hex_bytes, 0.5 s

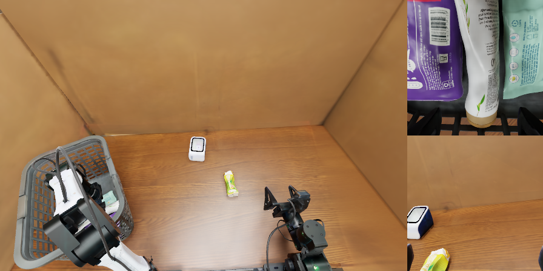R 275 644 301, -15 2 99, 97 18 14, 100. L -437 717 273, 0 100 -2, -53 2 85, 58. Camera 851, -2 74 67, 100 2 0

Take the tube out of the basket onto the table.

8008008008008008000167FB8028208108077FC6D8
